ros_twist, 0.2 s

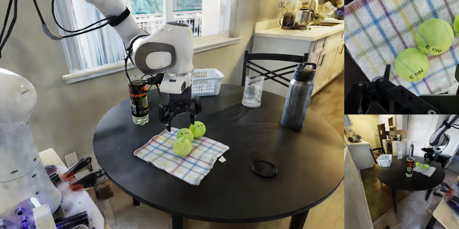R 474 -96 107, 4 1 -100, 95 -29 4, 89. Camera 13 -577 505, 59 67 -46, 74 -67 -3

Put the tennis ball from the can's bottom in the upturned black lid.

twist: {linear: {x: -0.007, y: -0.021, z: -0.017}, angular: {x: -0.03, y: 0.03, z: 0.00}}
gripper: {position: 0.089}
